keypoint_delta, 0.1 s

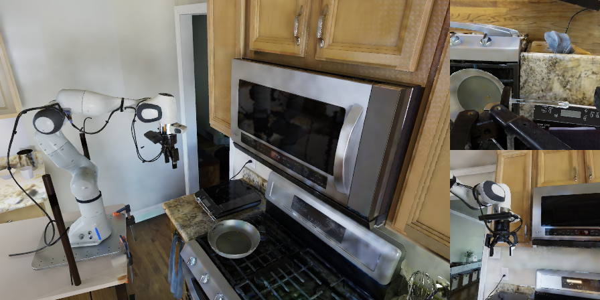R -263 643 1252, 1 100 -10, -54 8 84, 88. Camera 1078, 0 41 91, 100 0 0

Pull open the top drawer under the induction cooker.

R508513505472502525518497460
